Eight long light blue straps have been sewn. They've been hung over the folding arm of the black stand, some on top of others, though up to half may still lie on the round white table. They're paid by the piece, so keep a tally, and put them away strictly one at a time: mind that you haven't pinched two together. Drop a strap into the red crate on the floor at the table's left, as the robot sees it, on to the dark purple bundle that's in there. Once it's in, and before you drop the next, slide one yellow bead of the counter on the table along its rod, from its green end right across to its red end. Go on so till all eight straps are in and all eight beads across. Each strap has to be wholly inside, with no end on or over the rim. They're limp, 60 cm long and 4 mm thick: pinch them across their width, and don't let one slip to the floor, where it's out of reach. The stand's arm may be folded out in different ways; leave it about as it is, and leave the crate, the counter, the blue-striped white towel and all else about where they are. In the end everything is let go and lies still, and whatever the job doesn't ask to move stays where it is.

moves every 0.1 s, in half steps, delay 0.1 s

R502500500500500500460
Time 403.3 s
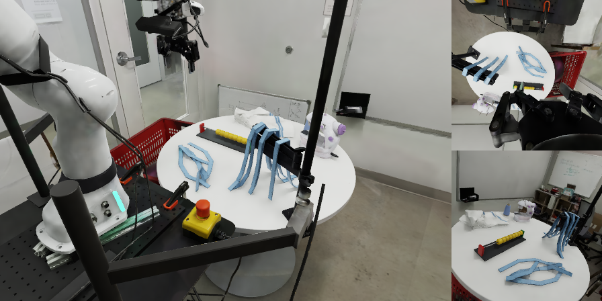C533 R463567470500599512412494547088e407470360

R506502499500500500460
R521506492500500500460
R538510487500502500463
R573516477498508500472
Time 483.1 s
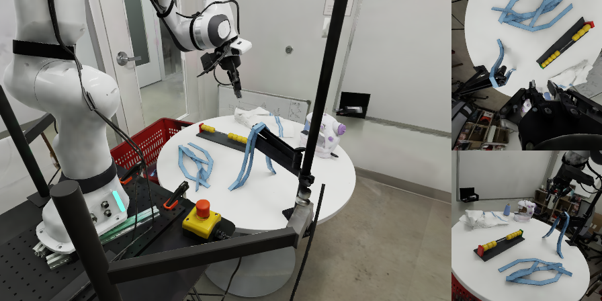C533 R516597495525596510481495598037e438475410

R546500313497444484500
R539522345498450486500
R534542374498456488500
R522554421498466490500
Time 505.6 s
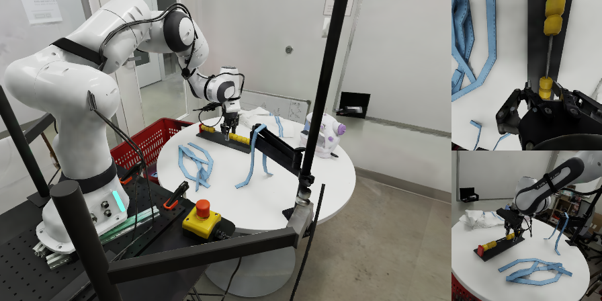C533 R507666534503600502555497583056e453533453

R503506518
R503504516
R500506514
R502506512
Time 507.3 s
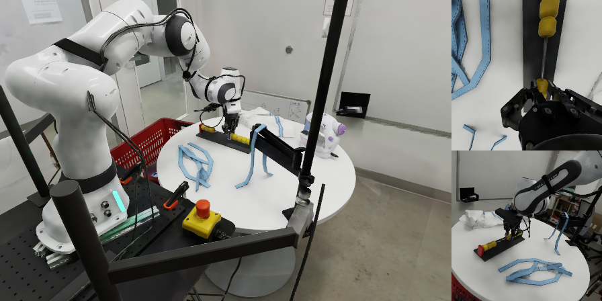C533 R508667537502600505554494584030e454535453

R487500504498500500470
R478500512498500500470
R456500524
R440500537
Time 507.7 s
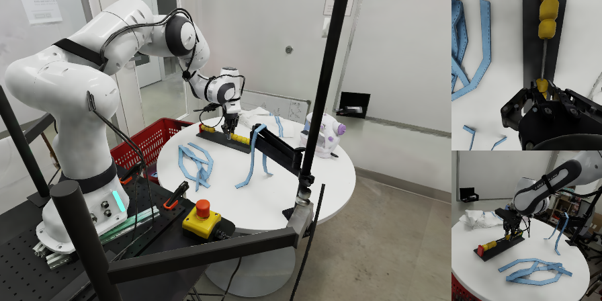C533 R507667538502600505554494584030e453535453

R425500546
R418500551
R425500546
R436500540496506499490
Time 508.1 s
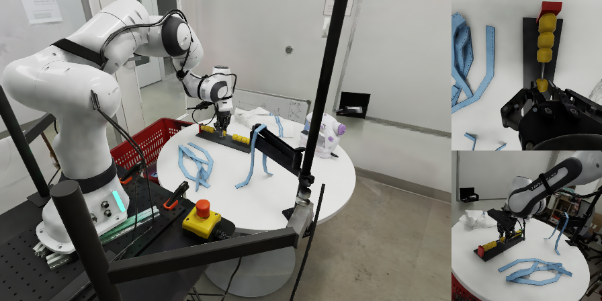C533 R498667544501600506553494585030e450536455

R458502526495506497490
R473500517495506497490
R489500508495506497490
R498500502495506497490
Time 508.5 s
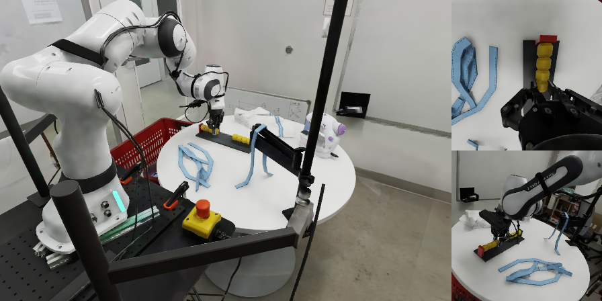C533 R489667549501600506553494585030e445537457

R498500502495506497490
R498500502495506497490
R498500502495506497490
R498500502496506499490
R498500502
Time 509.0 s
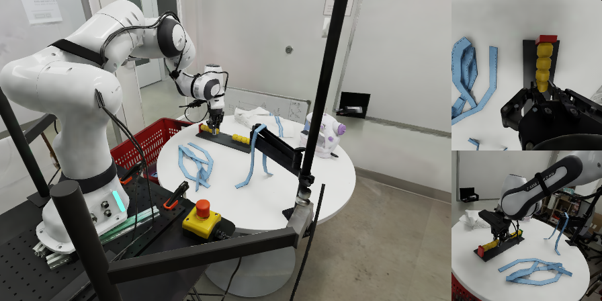C533 R489667549502600505553495585030e445538457

hold
hold
hold
hold
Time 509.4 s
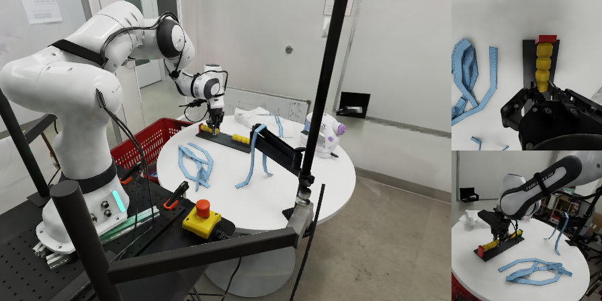C533 R489667549502600504554496584030e444538457

hold
R498498502502502500514
R496496503502502500507
R496476503502502500507
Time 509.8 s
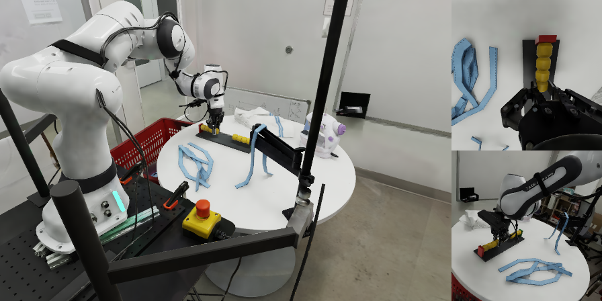C533 R489667550502600504554496584034e444538457

R498460500
R501424494
R503388491500496500500
R504340489500488500500
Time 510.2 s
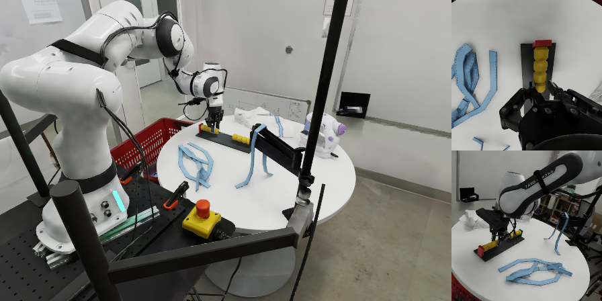C533 R488665551502600504556495583037e443536457

R504304487500482500500
R497292470496474501500
R492298455492468501500
R495310438492462499500
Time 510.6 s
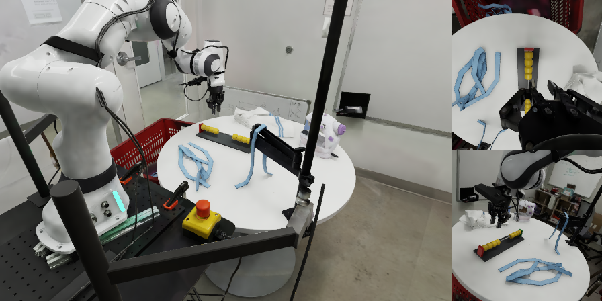C533 R490638557503600507552493585037e442523454

R501320427492460499500
R515336402492456499500
R529348379492454499500
R548380347492452501500
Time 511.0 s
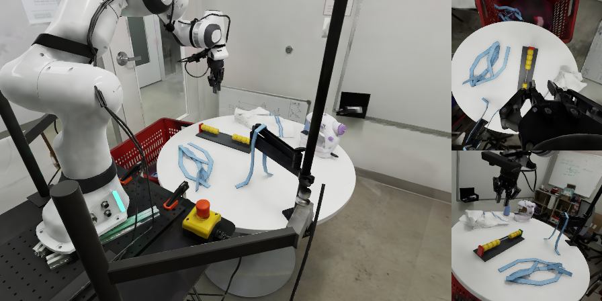C533 R491611553502600506538494592037e441507447

R560406323492450501500
R565444306492448501500
R564470298494448501500
R561490296494448501500
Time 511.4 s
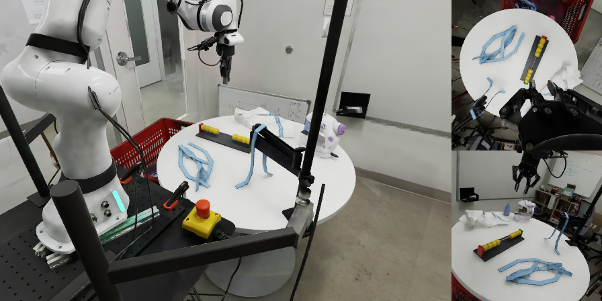C533 R502597538501600504522495598037e443494436

R560498300496446499500
R559502305498446498500
R557502309500446498500
R558500313500446498500
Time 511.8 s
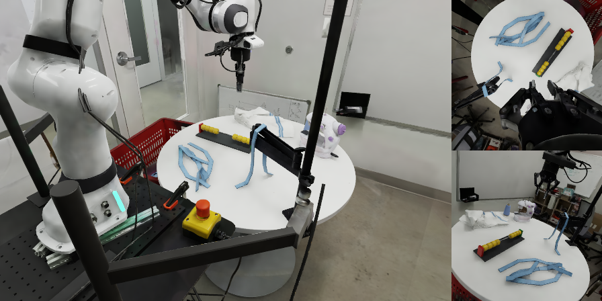C533 R517597509499600501498499600037e446485423

R559498315502448498500
R559504317501450496500
R558510321501452496500
R544532346501454496500
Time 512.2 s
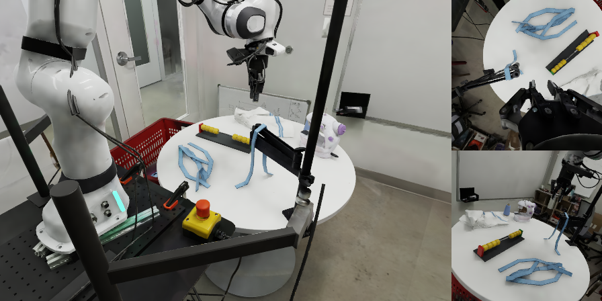C533 R530597484498600500478499598037e449481414

R532550370499456496500
R511562411499458496500
R498566441499460496500
R492558465501468496500
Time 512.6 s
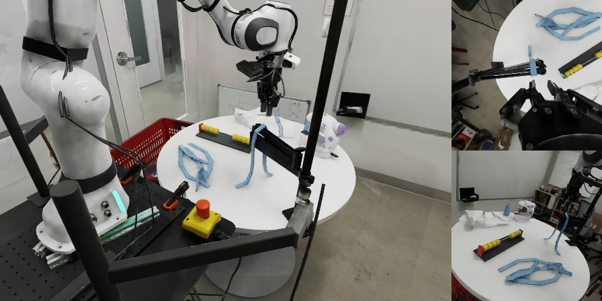C533 R538604467498600499463500593037e451480410

R490550477502474498500
R489536484502482498500
R489524486504486497500
R490516488504486497500
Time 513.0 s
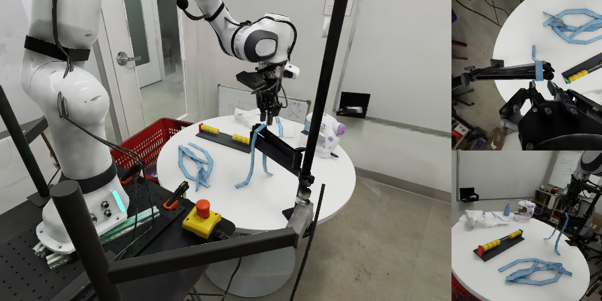C533 R538611465499600498457501590037e453482411

R488512488504488497500
R487510486504488499500
R487510486504488499500
R487510486504488499500
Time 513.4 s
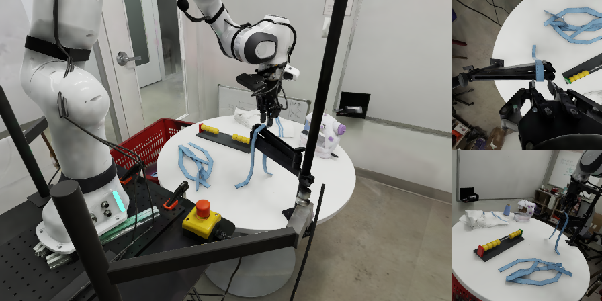C533 R538612465499600498456501590037e454482412

R488508488504488499500
R486508488504488499500
R486506490504488497500
R488504490504492499500
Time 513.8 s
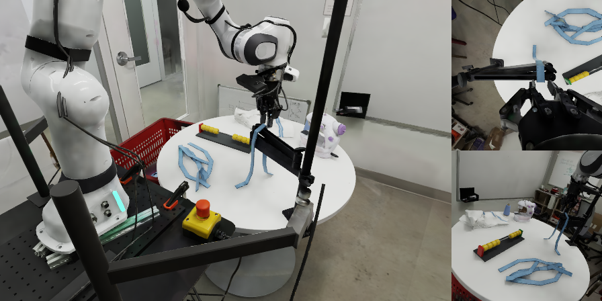C533 R538613464499600498455501589037e454482412

R488498490502494500500
R488496492
R491496494
R493496497
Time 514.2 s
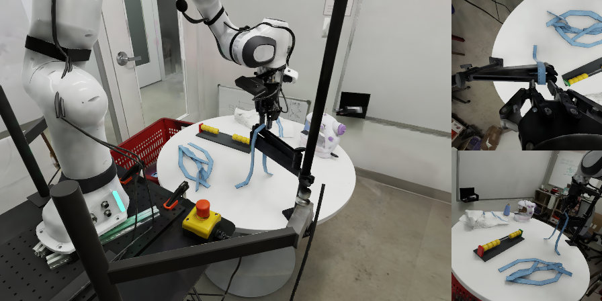C533 R537613463499600500452500588037e454482411

R498496500
hold
R504496501
R504498501
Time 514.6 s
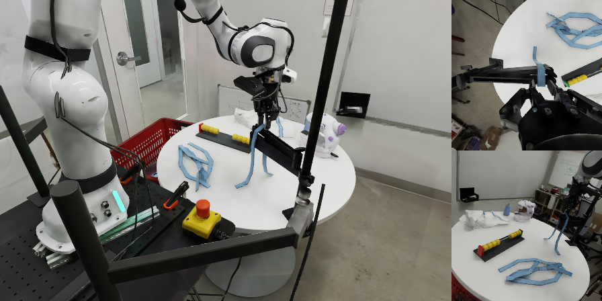C533 R536613463499600500452500588037e453481410

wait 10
R502500500500500500463
R502500500500500500463
R502502500500500500467
R502502500500500500476
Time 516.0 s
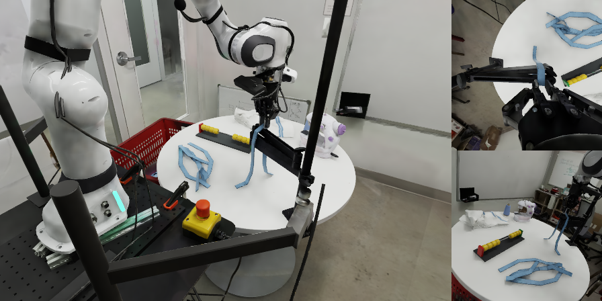C533 R536613463499600500452500588024e453481410

R502502500500500500481
R502502500500500500481
R502502500500500500481
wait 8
R500490500
R500478500
R500448500
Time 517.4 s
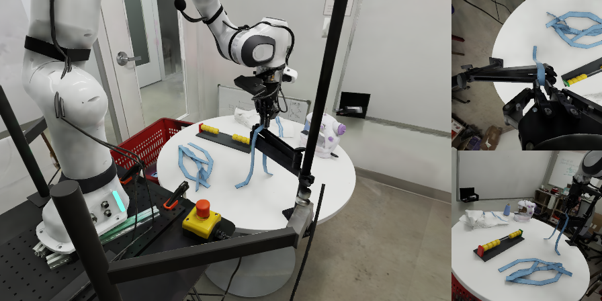C533 R537612463499600500452500588019e453481410

R496418501
R491376497
R485344495
R481314493
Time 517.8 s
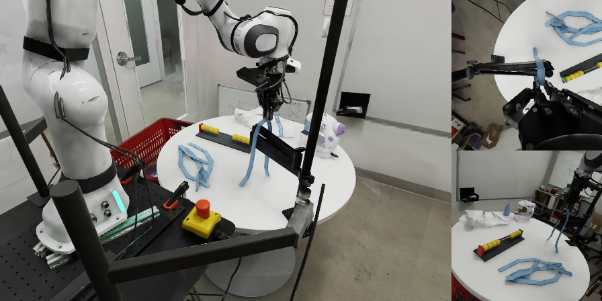C533 R539603464500600501451499587019e451479407

R478298492
R476294492
R476294492
R473300495
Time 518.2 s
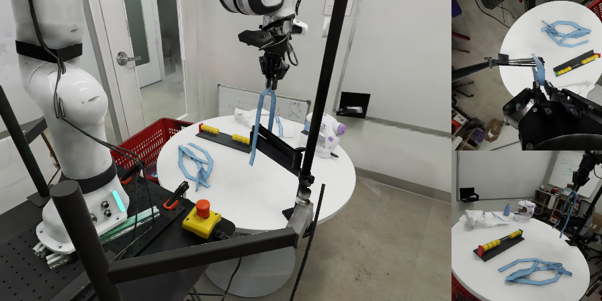C533 R539574464500600502451499587019e443473399

R471304499
R461310511
R453312523
R427336547
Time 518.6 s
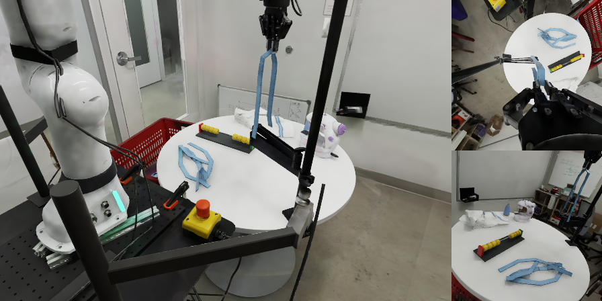C533 R537548464500600502451498587019e438471395

R404356568
R376414591494500501490
R358460604494500501490
R349502608492500501490
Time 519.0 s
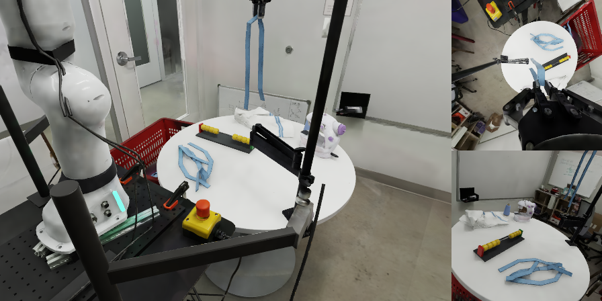C533 R523524476500600503450497587019e434470395

R346526607492502499490
R347542600494502499490
R349554598
R355562599498500498490
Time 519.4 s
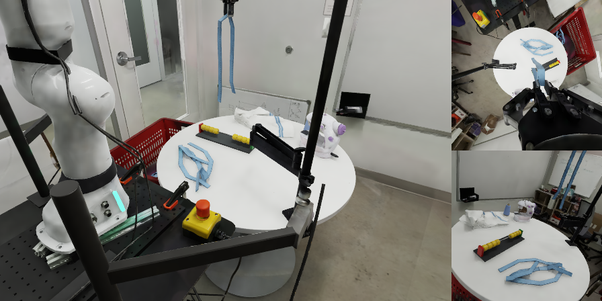C533 R500527495499600501449499586019e431470398

R359568598
R361572600
R362572602
R362572604
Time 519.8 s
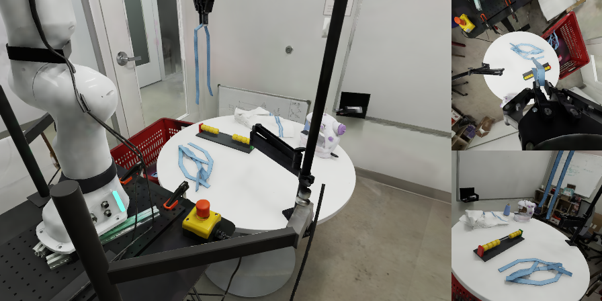C533 R479536512498600501448499586019e429471402

R362570606497500496490
R364570605
R365566611
R366564615
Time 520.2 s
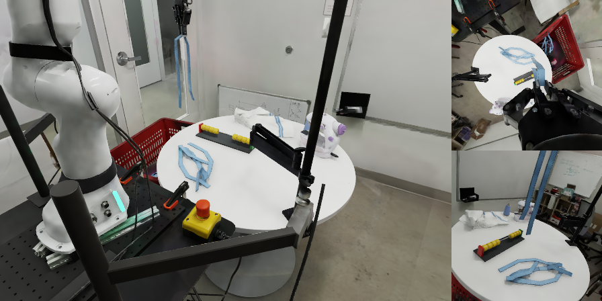C533 R457548528499600500447499585019e428474411

R367562619500500498490
R369570621
R371576620
R376592615
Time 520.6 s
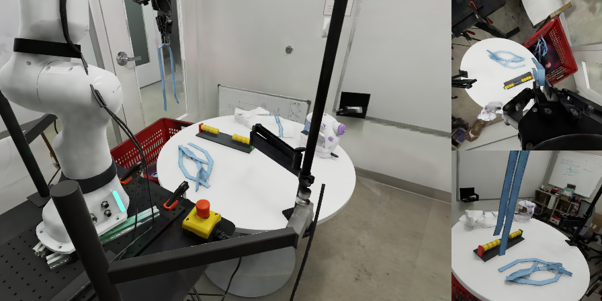C533 R436558544499600500446499584019e426480424

R382606612
R392624602500500498490
R401636597
R412648587502500498490
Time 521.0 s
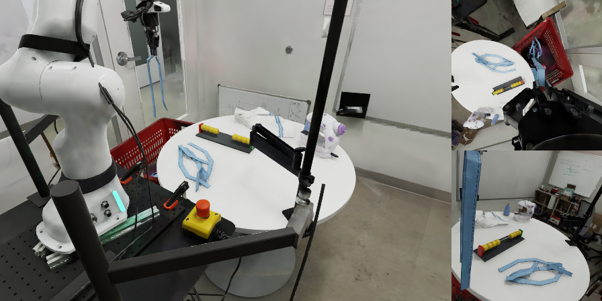C533 R419576558499600499445500584019e423492439

R419654581504502499490
R429642571508502499490
R438628564512502498490
R450596552514502498490
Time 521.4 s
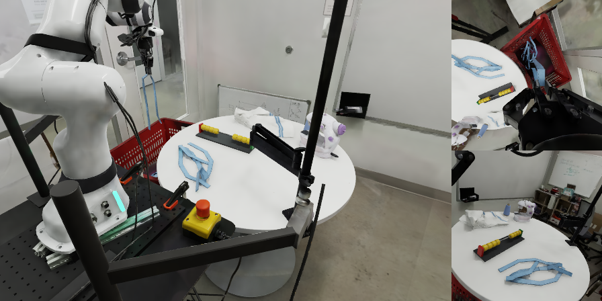C533 R407600569498600501445498583019e420506451

R460570540514502498490
R470542528509502496490
R479522520506502497490
R486506513
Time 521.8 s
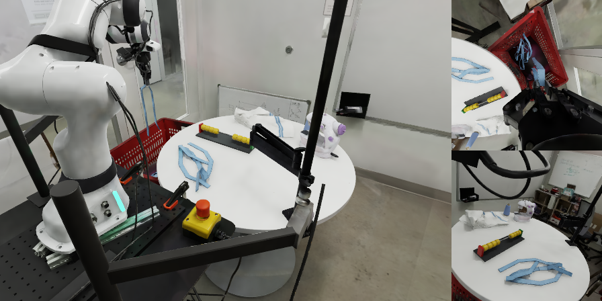C533 R401613574497600507445493583019e418514455

R492498510
R493496505
R492496503
R492496501
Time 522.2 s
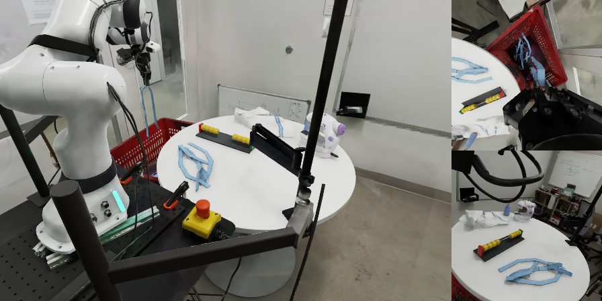C533 R401613575497600508445492583019e417515455

R492498501
R492498501
R494498501
hold
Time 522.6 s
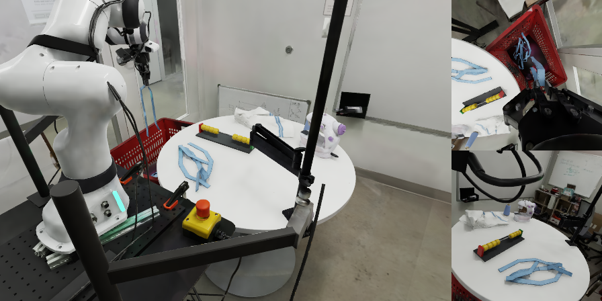C533 R400613576498600508445492583019e417515455

hold
hold
hold
hold
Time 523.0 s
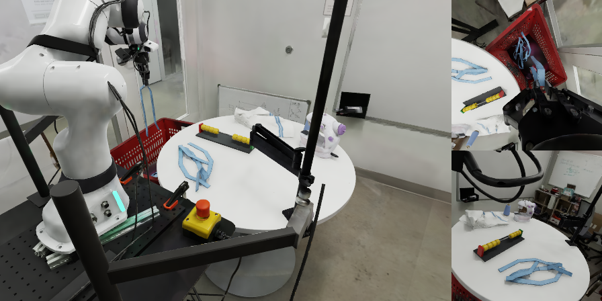C533 R400613576499600509445492583019e416515455

hold
hold
R500500498500500500537
R500500498500500500537
R500500498500500500535
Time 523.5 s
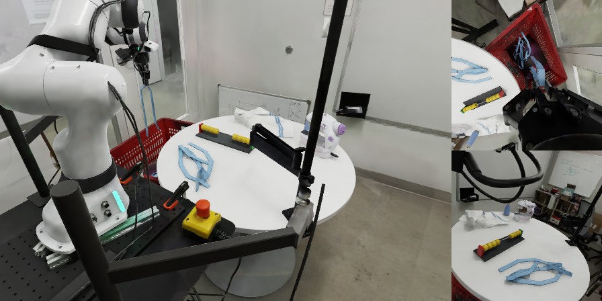C533 R400613576499600509445492583025e416515455

R500500498500500500527
R500500498500500500518
R500500498500500500509
hold
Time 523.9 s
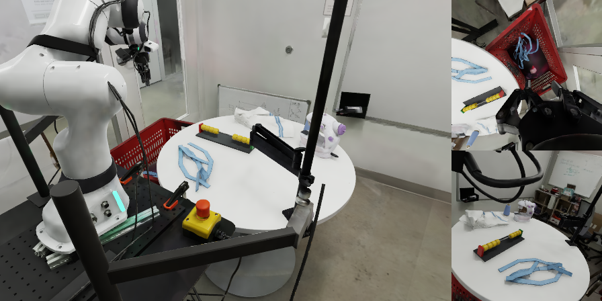C533 R400613576499600509445492583056e416515455

hold
hold
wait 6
R513504492498510500500
R526508487498520502500
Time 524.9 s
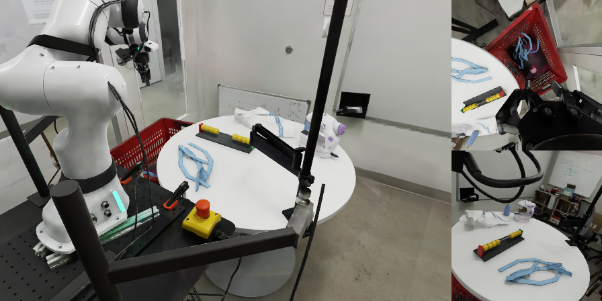C533 R400613576499600509445492583057e416515455

R561516475498532502500
R591522464498542502500
R627528449498550502500
R647530435499554504500
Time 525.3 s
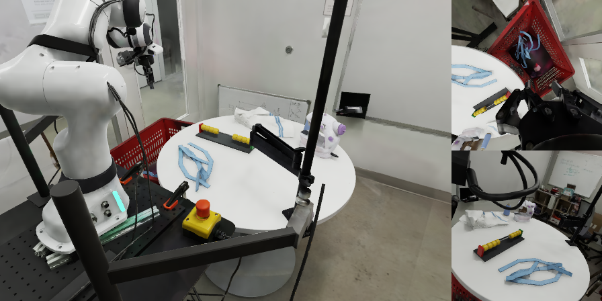C533 R409617574501600507460494591057e419514455

R657530425499560506500
R659530421499562506500
R656530419499564506500
R652530420499566506500
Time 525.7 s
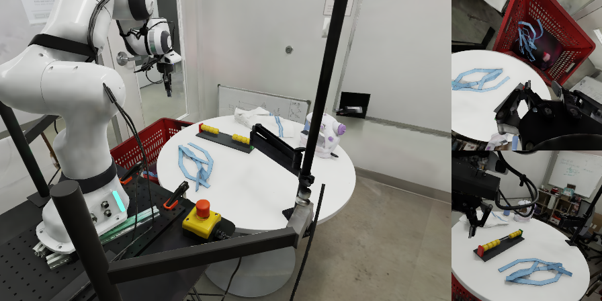C533 R434624565503600506489495599057e426510452

R649530425501566506500
R649530427501564506500
R648530429501560506500
R649532433501558506500
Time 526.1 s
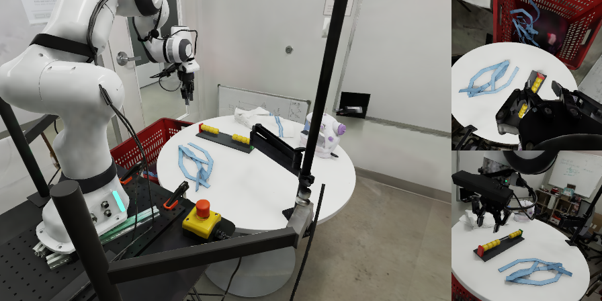C533 R460630554504600503522496598057e433508450

R649532437503552506500
R650536441503548506500
R651544445505536505500
R651552449505526503500
